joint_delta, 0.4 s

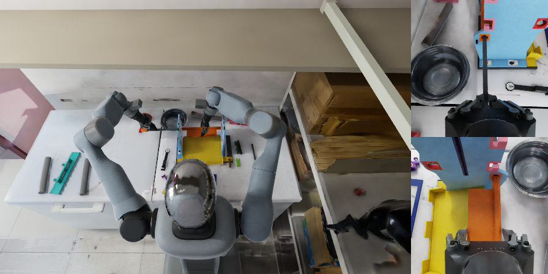R joints 59 78 -105 66 71 -24 -60, 578 -7 133, -1 26 -96, 100 3 -1, 69. L joints 117 61 -42 -58 -87 -16 70, 594 272 127, 3 -49 -87, -100 -3 -2, 10. Camera -174 -43 1177, 56 1 -83, 1 -100 -1

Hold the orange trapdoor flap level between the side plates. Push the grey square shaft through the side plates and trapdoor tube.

R500500500500500500500459 L493511496483497512486490
